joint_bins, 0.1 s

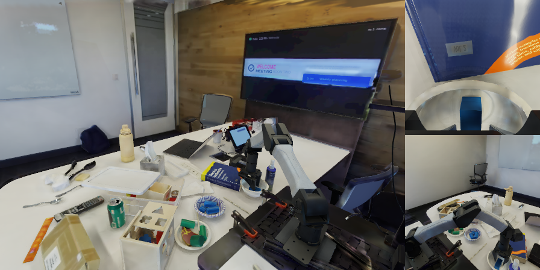R joints -38 158 121 -52 0 -47, 348 -313 45, 1 0 -100, 15 -99 0, 48. Camera -91 567 678, 66 -67 -34, -70 -71 4

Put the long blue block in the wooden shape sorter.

128 129 127 129 128 128 162
